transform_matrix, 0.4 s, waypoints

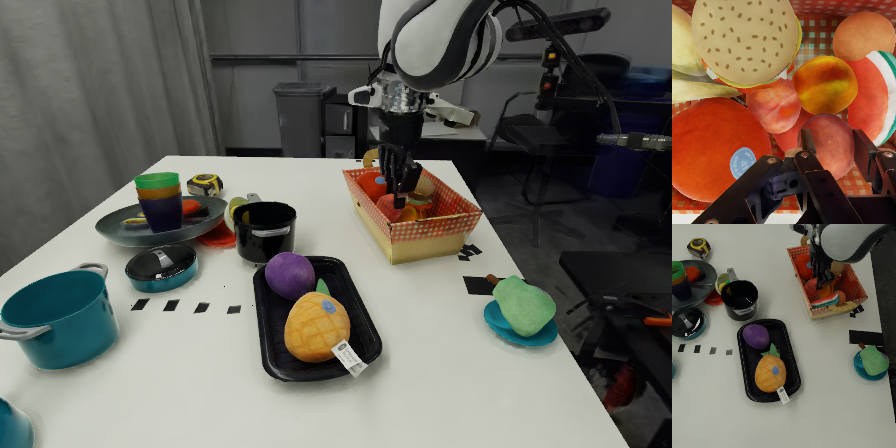R 503 -319 96, -1 -2 -100, -36 93 -1, 34. Camera 566 340 399, 7 -87 -48, -100 -8 0
matrix: -0.934 -0.356 -0.012 0.503 -0.356 0.934 -0.020 -0.319 0.018 -0.014 -1.000 0.096; gripper: 0.034

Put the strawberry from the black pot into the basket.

matrix: -0.937 -0.350 -0.004 0.495 -0.350 0.937 0.000 -0.309 0.004 0.001 -1.000 0.091; gripper: 0.000
